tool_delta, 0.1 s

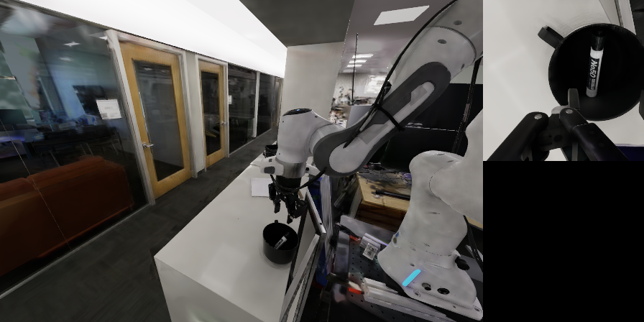R 151 391 447, 2 100 2, 55 1 -83, 55. Camera 567, 1 40 92, 100 -2 0

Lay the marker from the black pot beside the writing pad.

R497500509500497496501
